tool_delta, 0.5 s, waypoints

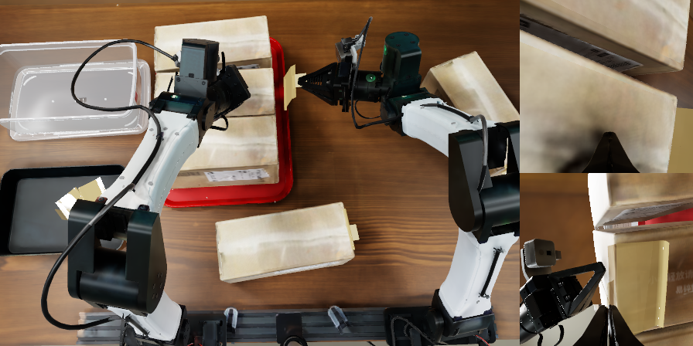R 71 760 427, -97 18 18, 16 98 -8, 3. L -61 766 418, 32 75 57, 80 -54 26, 0. Camera 920, -2 95 30, 100 2 0

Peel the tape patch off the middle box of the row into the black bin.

R499477491504499492497 L496493504502498499500
